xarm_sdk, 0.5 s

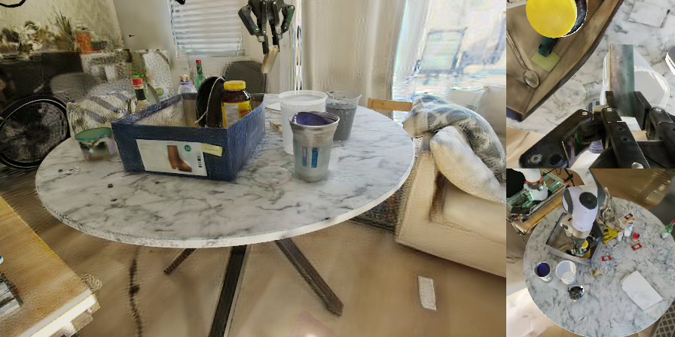R 669 -254 241, -11 -19 -98, 86 -52 0, 24. Camera 92 -646 280, 69 56 -46, 61 -79 -5
arm.set_servo_cartesian([669.3, -254.2, 241.1, -179.9, 12.8, 59.0])
arm.set_gripper_position(232)

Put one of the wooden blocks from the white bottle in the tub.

arm.set_servo_cartesian([667.0, -323.4, 232.1, -179.9, 21.4, 59.8])
arm.set_gripper_position(0)
